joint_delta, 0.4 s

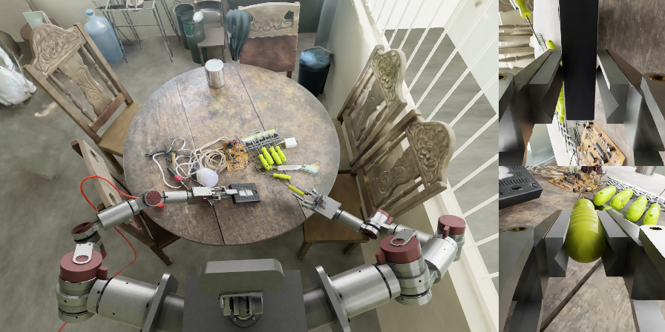R joints 129 -31 -164 -89 67 -17 -10, 454 -245 68, 66 71 -24, 75 -64 16, 19. L joints 44 60 -22 -71 66 -23 -23, 449 49 82, 23 -84 -49, -9 48 -87, 24. Camera -112 -18 1276, 51 -1 -86, -5 -100 -1

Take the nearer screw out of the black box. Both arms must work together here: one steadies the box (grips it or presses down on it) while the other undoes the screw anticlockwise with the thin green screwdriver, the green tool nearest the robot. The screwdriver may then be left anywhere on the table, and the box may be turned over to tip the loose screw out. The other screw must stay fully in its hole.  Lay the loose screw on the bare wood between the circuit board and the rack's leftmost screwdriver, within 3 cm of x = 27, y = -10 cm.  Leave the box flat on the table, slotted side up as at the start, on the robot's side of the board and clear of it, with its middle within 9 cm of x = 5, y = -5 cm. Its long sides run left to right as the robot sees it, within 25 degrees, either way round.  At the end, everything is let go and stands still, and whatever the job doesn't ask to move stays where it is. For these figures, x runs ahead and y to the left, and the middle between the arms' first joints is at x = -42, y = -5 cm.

R460499528532395455612481 L492510510522489483496512
